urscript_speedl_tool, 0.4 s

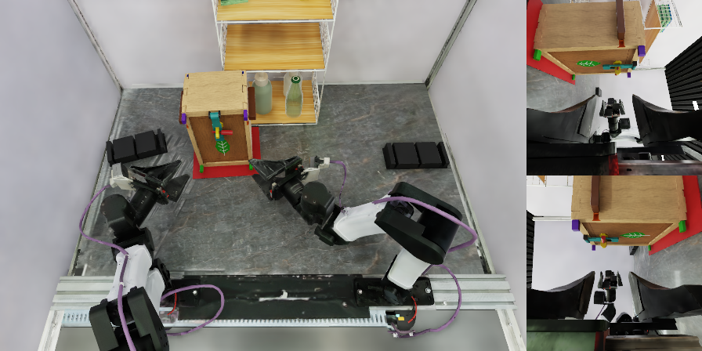R -34 774 466, -59 -1 81, 1 100 1, 69. L -237 762 456, 42 -2 91, 1 -100 -3, 69. Camera 955, -2 87 50, 100 3 0

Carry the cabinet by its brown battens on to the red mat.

speedl(in_tool([0.000, -0.002, 0.000, 0.01, 0.01, -0.02]), a=5) # right
rq_move(42) # right
speedl(in_tool([-0.002, -0.002, 0.000, 0.00, 0.01, 0.00]), a=5) # left
rq_move(42) # left
